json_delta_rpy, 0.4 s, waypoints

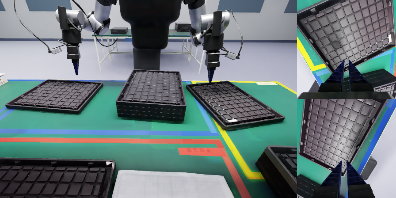R 152 -419 90, 23 -12 -97, -93 -33 -18, 17. L 226 323 85, 21 14 -97, 96 -20 18, 16. Camera 915 -4 406, -84 0 -54, -1 100 1

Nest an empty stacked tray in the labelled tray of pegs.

{"right": {"position": {"x": -110.1, "y": -6.1, "z": -29.0}, "rotation": {"roll": 6.9, "pitch": 13.1, "yaw": -22.4}, "grip": 0.15}, "left": {"position": {"x": -101.5, "y": 27.9, "z": -25.8}, "rotation": {"roll": -8.3, "pitch": 11.9, "yaw": 22.8}, "grip": 0.15}}
